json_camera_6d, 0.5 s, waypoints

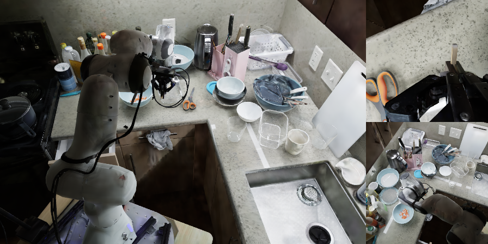R -103 -133 1373, -7 86 51, -97 -18 16, 5. Camera 1015, 0 -68 -73
{"arm": {"position": [-0.103, -0.133, 1.373], "rotation": [-0.224, 0.486, -0.845, -0.972, -0.176, 0.157], "gripper": 0.005}}

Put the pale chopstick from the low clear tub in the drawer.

{"arm": {"position": [-0.120, -0.175, 1.281], "rotation": [-0.214, 0.482, -0.850, -0.975, -0.165, 0.152], "gripper": 0.000}}
